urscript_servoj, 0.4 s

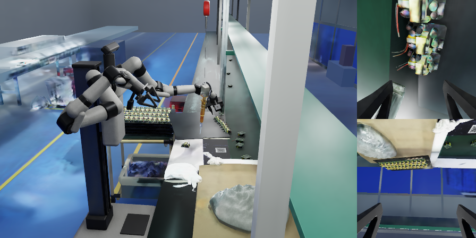R joints 51 73 127 -141 8 -67 -72, 280 -252 353, 78 -1 -62, 1 100 -1, 89. L joints -26 31 5 -71 -69 3 -77, 570 492 69, 22 30 -93, -93 -22 -29, 59. Camera 540 -1687 804, -10 93 -34, 99 11 0
servoj([0.8938, 1.2736, 2.2212, -2.4627, 0.1440, -1.1675, -1.2503]) # right
rq_move(3) # right
servoj([-0.4559, 0.5396, 0.0804, -1.2474, -1.2083, 0.0610, -1.3452]) # left
rq_move(87) # left

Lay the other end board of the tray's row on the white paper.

servoj([-0.4921, 0.4926, 0.0786, -1.1043, -1.2444, 0.0315, -1.2516]) # left
rq_move(82) # left
